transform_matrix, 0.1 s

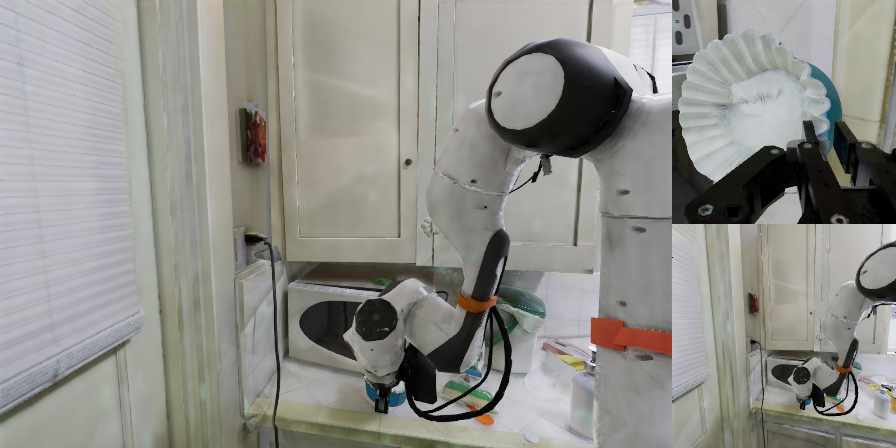R 468 -44 91, 45 -45 -77, -55 54 -64, 17. Camera -78 423 561, 85 -52 -11, -52 -85 0
matrix: -0.704 -0.549 0.450 0.468 -0.710 0.541 -0.450 -0.044 0.004 -0.637 -0.771 0.091; gripper: 0.017

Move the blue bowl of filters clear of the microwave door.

matrix: -0.802 -0.463 0.377 0.423 -0.597 0.624 -0.504 -0.092 -0.002 -0.629 -0.777 0.085; gripper: 0.000
